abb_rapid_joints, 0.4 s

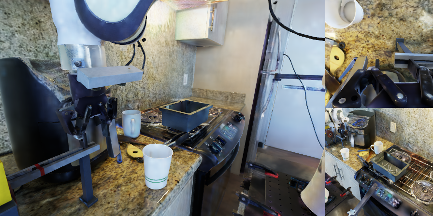R joints 19 22 13 -104 -10 123 37, 543 321 137, 1 -6 -100, 0 100 -6, 56. Camera 205 535 319, 53 -81 -25, -83 -55 3
MoveAbsJ [19.4,22.4,13.4,-104.4,-10.4,123.5,36.9], vmax, fine, tool0;
g_MoveTo 55.9;

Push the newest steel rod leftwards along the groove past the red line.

MoveAbsJ [21.5,24.5,13.6,-101.2,-10.5,121.6,39.2], vmax, fine, tool0;
g_MoveTo 55.7;
